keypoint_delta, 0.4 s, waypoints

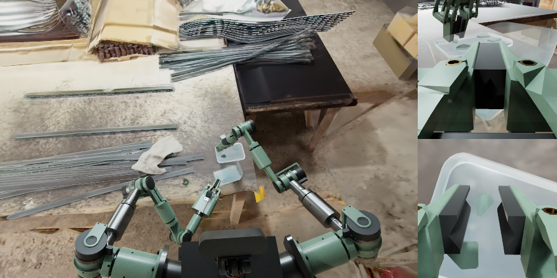R 53 1286 774, -16 94 31, 90 0 45, 22. L 17 1242 534, 46 12 88, 89 -1 -46, 0. Camera 1321, -2 84 55, 100 2 0

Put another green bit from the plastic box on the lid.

R500490499496500499504500503
